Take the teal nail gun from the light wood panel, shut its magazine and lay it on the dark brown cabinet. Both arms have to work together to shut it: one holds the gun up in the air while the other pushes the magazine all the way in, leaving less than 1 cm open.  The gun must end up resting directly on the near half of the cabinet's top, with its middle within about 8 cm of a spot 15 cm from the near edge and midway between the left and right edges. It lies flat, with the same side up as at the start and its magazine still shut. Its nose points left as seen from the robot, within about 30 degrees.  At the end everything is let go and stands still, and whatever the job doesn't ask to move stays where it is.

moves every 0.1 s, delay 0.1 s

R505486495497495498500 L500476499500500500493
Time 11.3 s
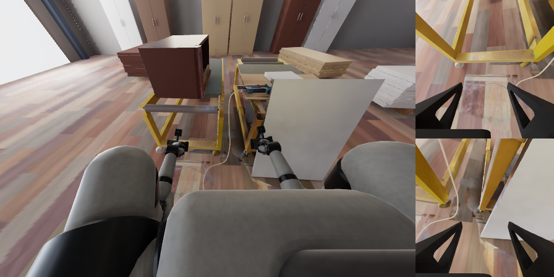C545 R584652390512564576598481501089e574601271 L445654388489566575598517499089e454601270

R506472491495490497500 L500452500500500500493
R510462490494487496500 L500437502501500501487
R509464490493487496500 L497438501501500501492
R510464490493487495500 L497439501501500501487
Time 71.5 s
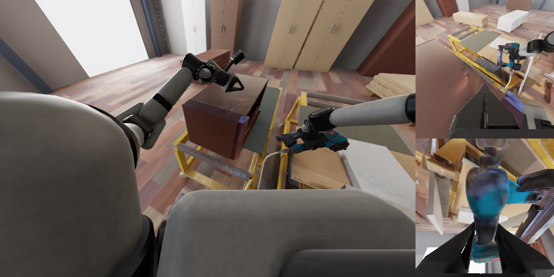C545 R624612344553585500498501600039e602510277 L539557386587547515517499401000e448551307

B494500499
B489501498
B484502497
B482503497
B481503496
B481504496
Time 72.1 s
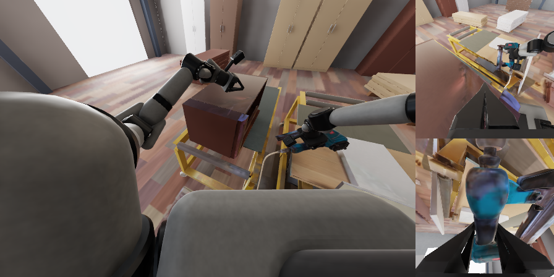C545 R624611344553585501498500600039e602510277 L539557386587547515517499401000e448551308

B481504497
B481504497
B481503496
B481503496
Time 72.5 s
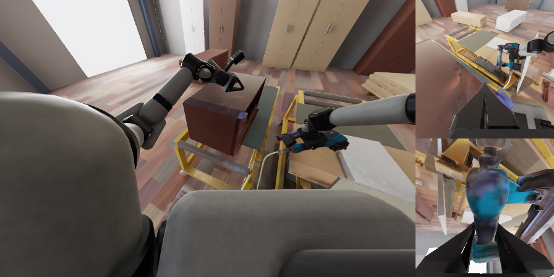C545 R624611344553585501498500600039e602510277 L539557386587547515517499401000e448551308

B481503497
B481503497
B481503496
B481503496
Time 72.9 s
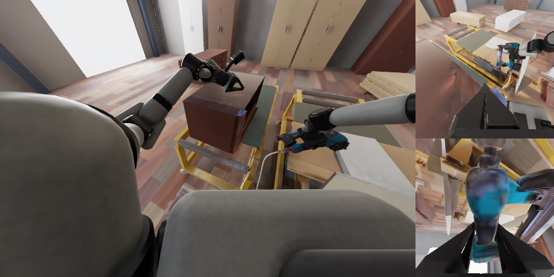C545 R624611344553585501498500600039e602510277 L539557386587547515517499401000e448551308

B481503496
B481503496
B481503497
B481504497
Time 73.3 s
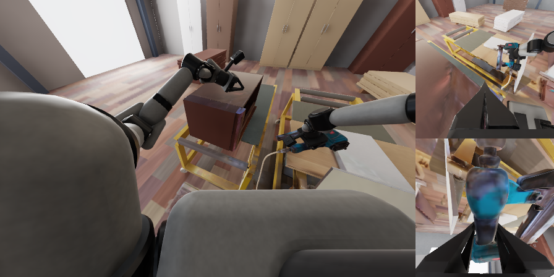C545 R624611344553585501498500600039e602510278 L539557386587547515517499401000e448551308

B481504497
B481504496
B481503496
B482503497
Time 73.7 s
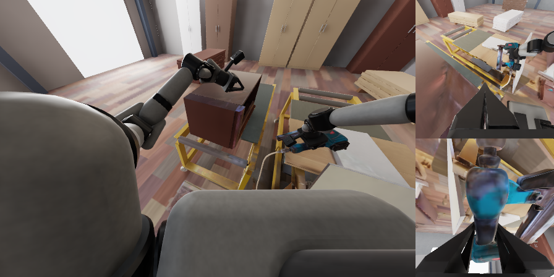C545 R624611344553585501498500600039e602510278 L539557386587547515517499401000e448551308

B482503497
B482503497
B481503496
B481503496
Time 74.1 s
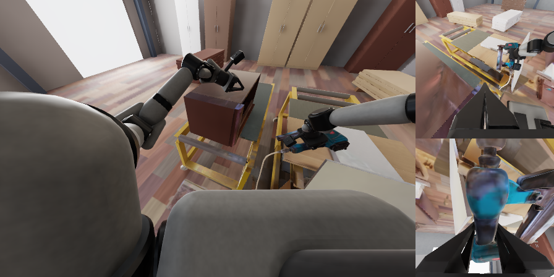C545 R624611344553585501498501600039e602510277 L539557386587547515517499401000e448551308

B481503496
B481503496
B481503497
B481503497
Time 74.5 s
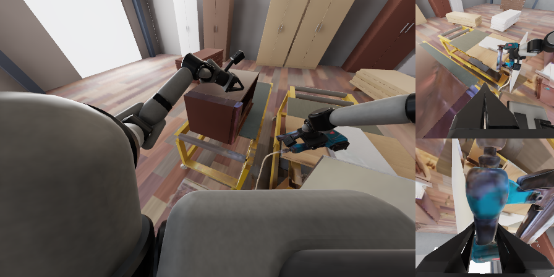C545 R624611344553585501498501600039e602510278 L539557386587547515517499401000e448551308

B481504497
B481504496
B481504496
B481503496
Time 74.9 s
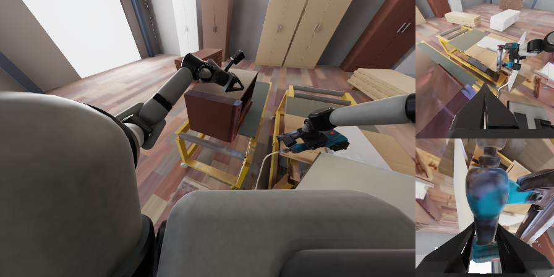C545 R624611344553585501498501600039e602510278 L539557386587547515517499401000e448551308

B481503497
B481503497
B481503497
B481503496
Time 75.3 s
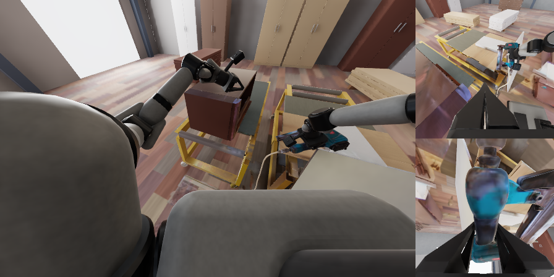C545 R624611344553585501498501600039e602510277 L539557386587547515517499401000e448551308

B481503496
B482503496
B482503496
B482503497
